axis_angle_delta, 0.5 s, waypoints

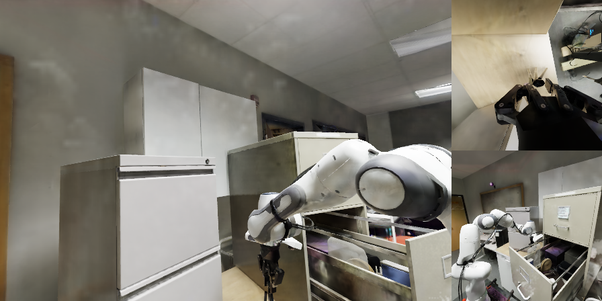R 604 -152 194, 13 -5 -99, -93 34 -14, 35. Camera 70 536 620, 73 -68 10, -68 -73 -5

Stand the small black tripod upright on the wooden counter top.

position: 0.2 0.2 0.0; rotation: 0.55 0.74 0.39 0.8; gripper: 0.0
